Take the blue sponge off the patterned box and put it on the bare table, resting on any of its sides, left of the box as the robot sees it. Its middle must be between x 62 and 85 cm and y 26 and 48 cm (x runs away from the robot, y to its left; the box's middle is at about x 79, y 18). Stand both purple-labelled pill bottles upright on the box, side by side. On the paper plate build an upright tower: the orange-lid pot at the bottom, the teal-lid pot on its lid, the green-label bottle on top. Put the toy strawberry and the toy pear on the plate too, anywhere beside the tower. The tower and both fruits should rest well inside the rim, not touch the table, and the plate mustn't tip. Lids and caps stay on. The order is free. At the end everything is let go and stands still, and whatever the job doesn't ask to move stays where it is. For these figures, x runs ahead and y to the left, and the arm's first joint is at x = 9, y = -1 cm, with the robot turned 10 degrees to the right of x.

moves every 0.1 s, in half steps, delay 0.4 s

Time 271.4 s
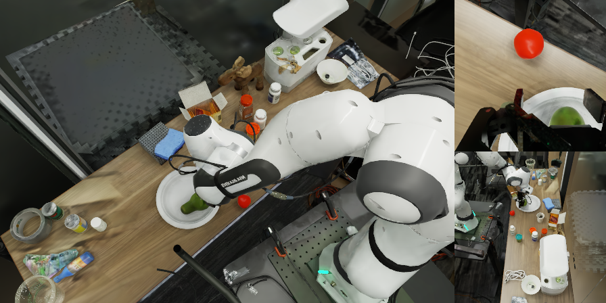C563 R498742335520597483456494410071e564602301

R535498496494510482500
R528498495496508486500
R524500497496506489500
R524500497497504492500
R525500495497504492500
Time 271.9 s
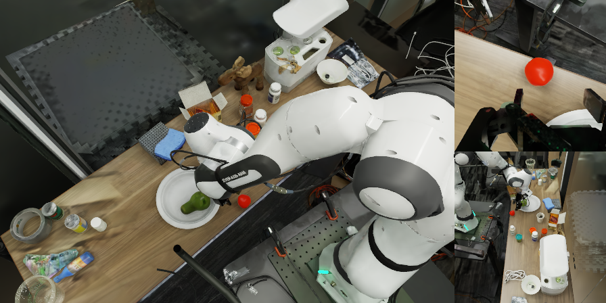C563 R506743335530593480448498414071e564602302

R526500494497504492500
R525500493497504492500
R522498493498502493500
R518496492497502495500
R515494492497502495500
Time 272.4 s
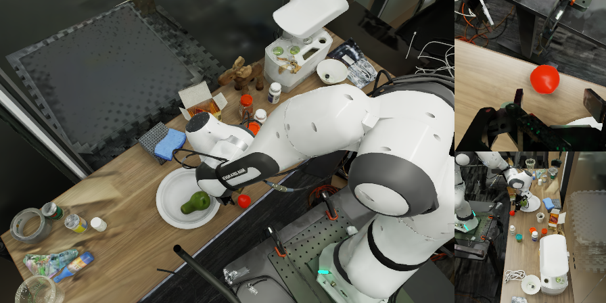C563 R508745335532592479446499416071e563603303

R515492492
R515492492
R511492494
R508492497
R503494497
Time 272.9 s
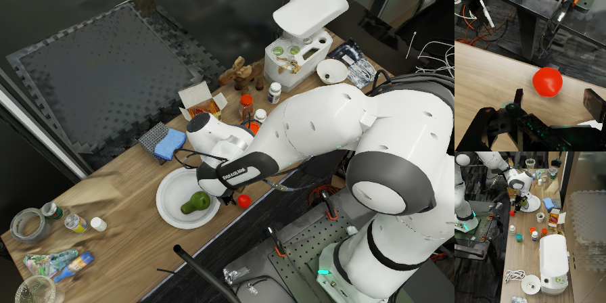C563 R509745335533592478446499416071e563603303

R500494497
R500494497
R497494497
R498494499
R498496499
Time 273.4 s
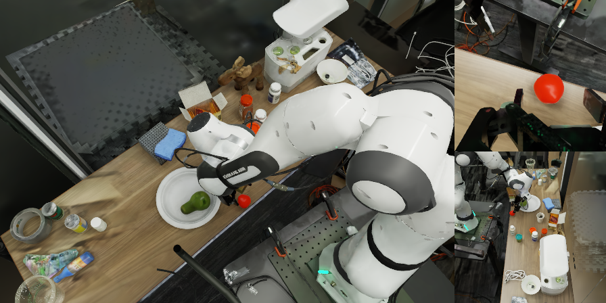C563 R511745335535591477445499416071e563603303

hold
hold
hold
hold
hold
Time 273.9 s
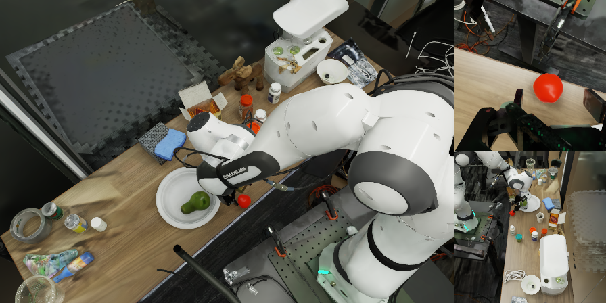C563 R511744335535591477446500416071e563603303

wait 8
R504522498
R507538495
R508552497
R506558500
R502556504
R499548507
R498540509
R496536510
R498534511
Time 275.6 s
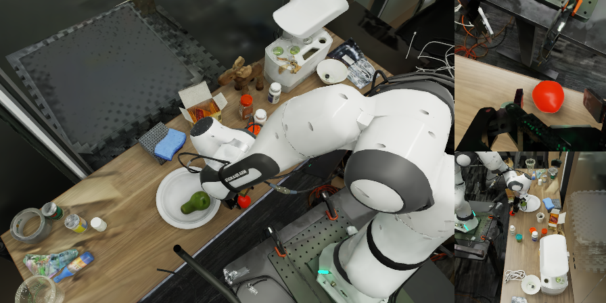C563 R513749332535590475445499416071e562603305

R498534511
R501536511
R500530513506498502500
R500524513506498502500
R500520516506498500500
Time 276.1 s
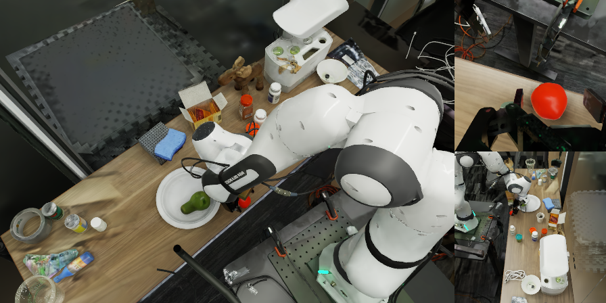C563 R514754332535590475445498417071e560605307

R500516516
R498516517
R497514516
R497514513
R496510507
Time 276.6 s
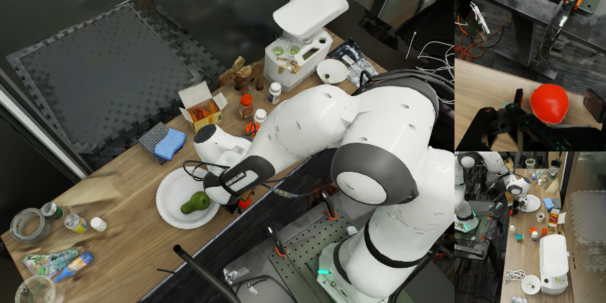C563 R514755331534590475444498417071e559606308

R496506505
R495502503
R493498502
R494498500
hold
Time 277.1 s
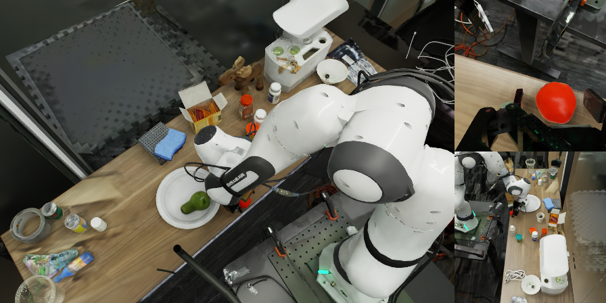C563 R514758333535591477445500416071e558606309

hold
hold
hold
hold
hold
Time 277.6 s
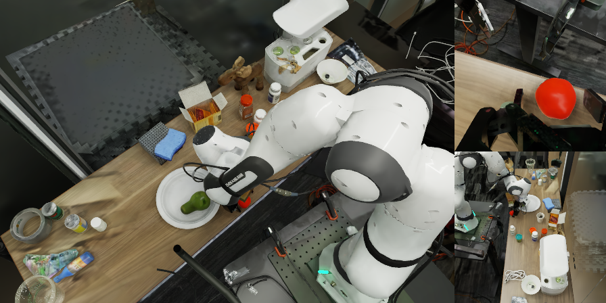C563 R513758333534591477445500416071e557607309

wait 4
R503498500500500500460
R503498500500500500460
R503498500500500500460
R503496500500500500460
R503496500500500500460
R501496498500500500460
R497482500500500500460
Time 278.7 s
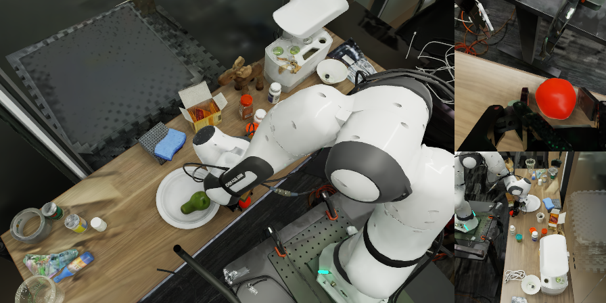C563 R513758333534591477445500416049e557607309

R494468500500500500460
R480448504
R466430505
R448420505
R433416501500502503490
